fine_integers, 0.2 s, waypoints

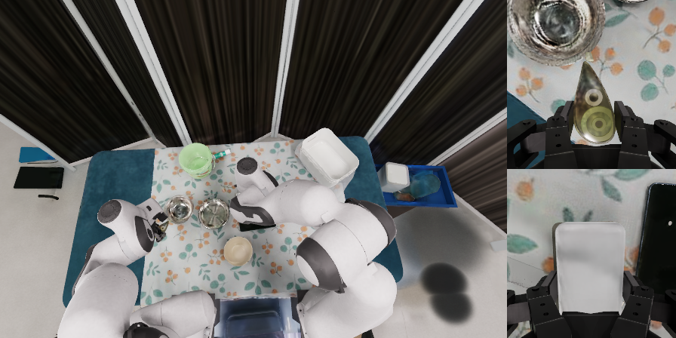R 439 17 71, 1 -1 -100, -98 -18 -1, 56. L 292 370 143, 4 -9 -100, -73 -68 4, 37. Camera 70 15 1187, 41 -2 -91, -4 -100 0
43933,1723,7148,24134,-20078,165,5630,29193,37022,14309,28143,-12253,1091,3680

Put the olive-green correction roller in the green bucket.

40003,340,7811,23822,-20502,-114,1650,32303,36415,20279,28714,-12054,886,0
